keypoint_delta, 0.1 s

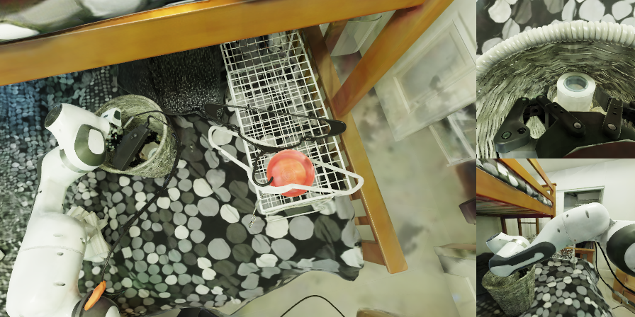R -293 905 261, 47 88 -3, -56 27 -79, 79. Camera 1070, 1 97 26, 100 -1 0

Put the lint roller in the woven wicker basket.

R491464499495502502501502509
